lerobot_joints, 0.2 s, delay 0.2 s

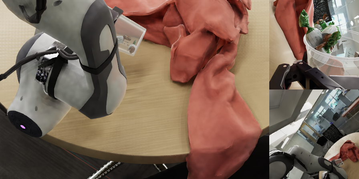R joints -11 70 18 -108 140 110 -85, 622 237 115, 78 61 -12, 27 -17 95, 83. Camera 295 -461 768, 32 58 -75, 88 -47 1
{"j1.pos": -10.8, "j2.pos": 70.3, "j3.pos": 17.7, "j4.pos": -107.7, "j5.pos": 139.8, "j6.pos": 109.6, "j7.pos": -85.4, "grip.pos": 94}

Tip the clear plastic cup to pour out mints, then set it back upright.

{"j1.pos": -10.9, "j2.pos": 70.6, "j3.pos": 17.8, "j4.pos": -107.1, "j5.pos": 139.8, "j6.pos": 109.9, "j7.pos": -85.5, "grip.pos": 94}
